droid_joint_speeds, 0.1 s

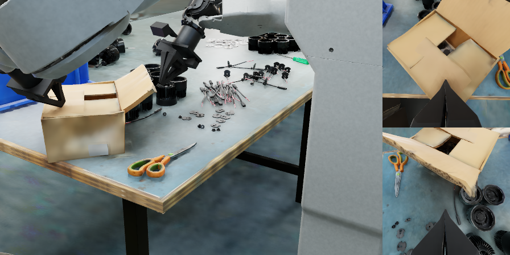R joints -12 -32 34 102 5 -34 57, 492 -34 99, 13 68 -73, 98 -19 0, 0. L joints 30 56 -48 -89 16 10 63, 549 239 114, 3 -65 -76, -100 -3 -1, 0. Camera -167 820 426, 52 -76 -39, -83 -56 0

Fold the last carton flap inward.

[0.15, 0.21, 0.03, 0.06, 0.06, -0.08, -0.30, 1.00, 0.00, 0.00, 0.00, 0.00, 0.00, 0.00, 0.00, 1.00]
